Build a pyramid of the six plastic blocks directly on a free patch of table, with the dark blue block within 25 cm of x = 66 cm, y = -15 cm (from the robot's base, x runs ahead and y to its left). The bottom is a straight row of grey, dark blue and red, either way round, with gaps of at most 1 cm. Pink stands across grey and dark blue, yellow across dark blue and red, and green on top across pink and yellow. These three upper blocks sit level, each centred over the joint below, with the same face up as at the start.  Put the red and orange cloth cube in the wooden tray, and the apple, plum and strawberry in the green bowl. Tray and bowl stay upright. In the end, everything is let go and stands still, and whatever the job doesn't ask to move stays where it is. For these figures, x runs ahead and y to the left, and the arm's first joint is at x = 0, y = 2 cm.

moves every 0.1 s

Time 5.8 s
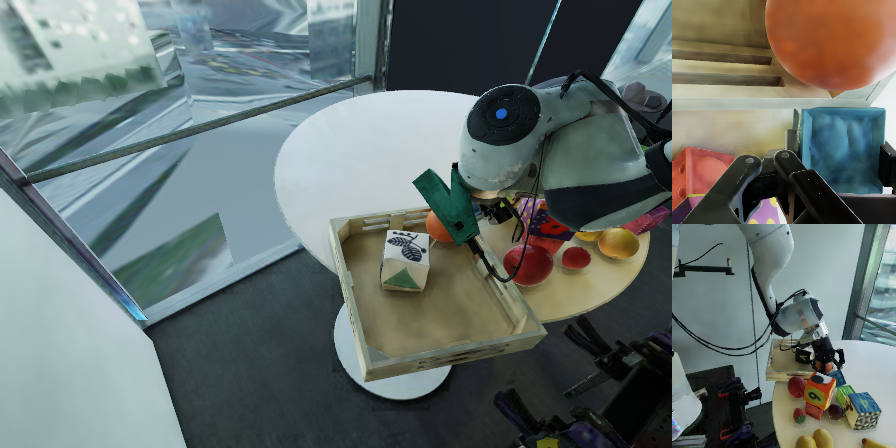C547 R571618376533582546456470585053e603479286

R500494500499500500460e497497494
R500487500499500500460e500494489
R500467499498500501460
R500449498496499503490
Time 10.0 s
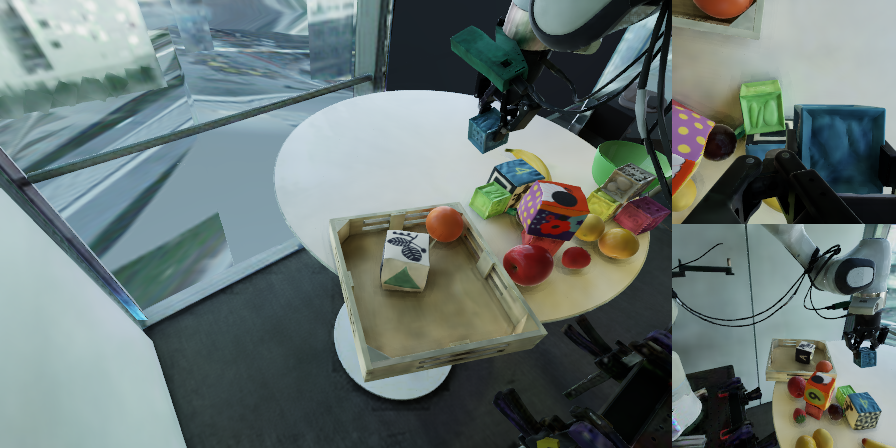C547 R572589397502599513467489594053e615476288

R498568569484500513490e497571587
R498573568485499515490e502579585
R499571562486499516490e508583577
R499565554488499517490e511580566
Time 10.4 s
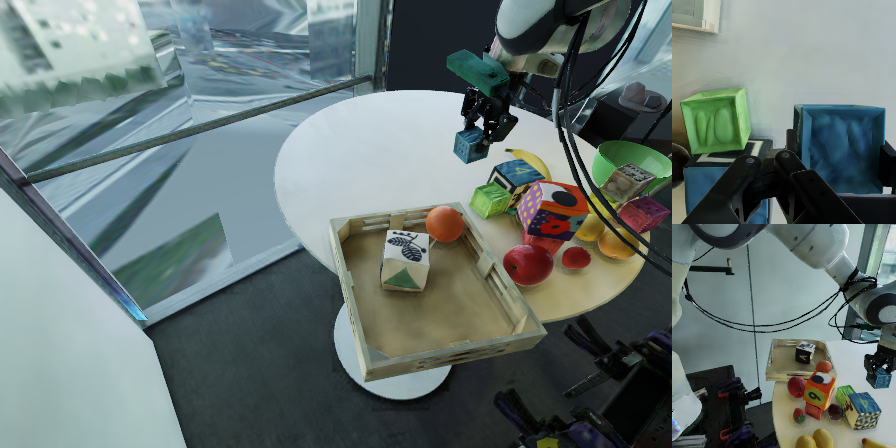C547 R574608412488599498468498595053e616493308

R499553545491500515490e512571552
R498538534494499512490e510556537
R496522523496499507490e506538523
R494511514498499504490
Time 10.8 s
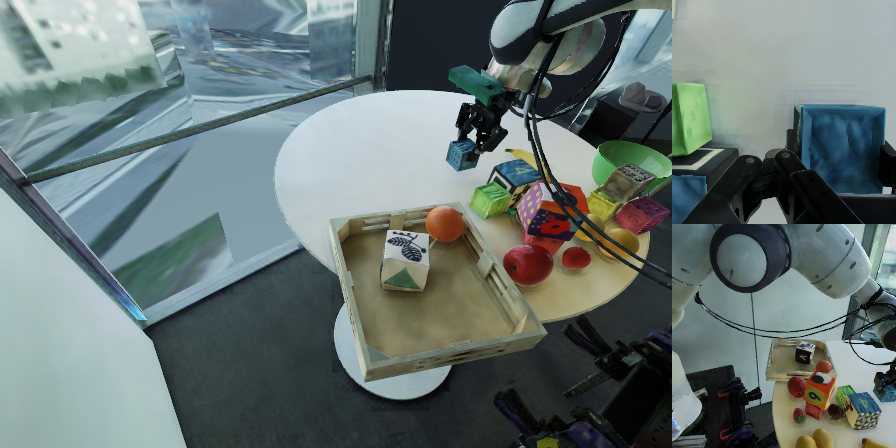C547 R575618420478597493469500595053e619506318

R494505509
R495504505
R498505504
R500507503
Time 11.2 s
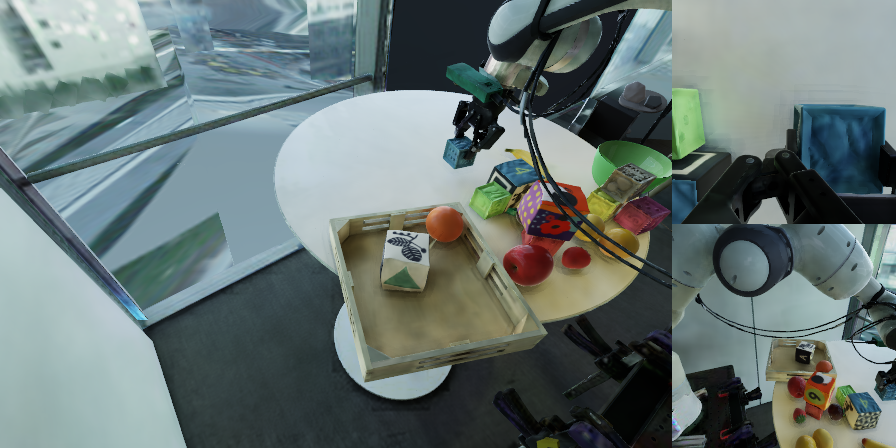C547 R574618421477597492469500595053e618507318

R500507503
R500507503
R500504502
hold
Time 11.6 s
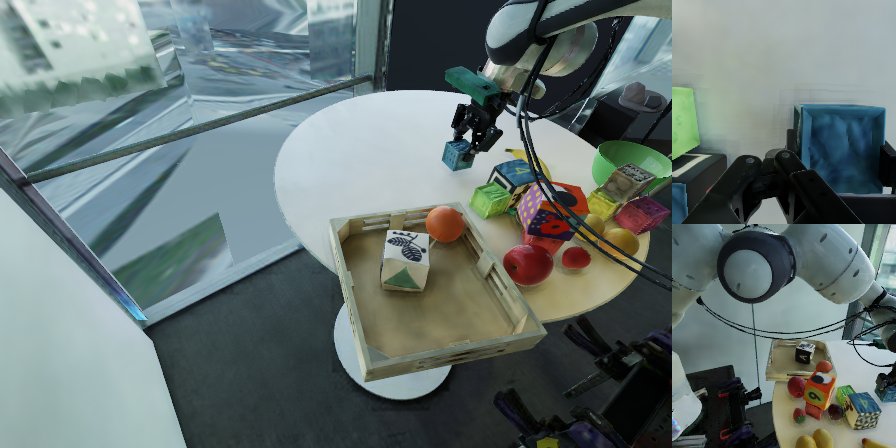C547 R574620422476597492468501595053e619510319

hold
R500497500
R500498499
hold
